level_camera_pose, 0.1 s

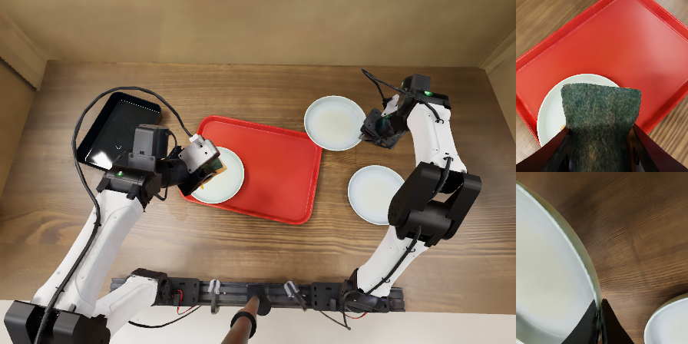R 297 772 377, -29 94 19, 80 34 -50, 3. L -134 688 252, 52 76 38, 59 0 -81, 40. Camera 874, -1 94 33, 100 1 0
R574693344471594519580534450003 L466672313552576538559500419040

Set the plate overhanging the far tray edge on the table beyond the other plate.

R583697345472594519574534441000 L464673312550578539562499422000
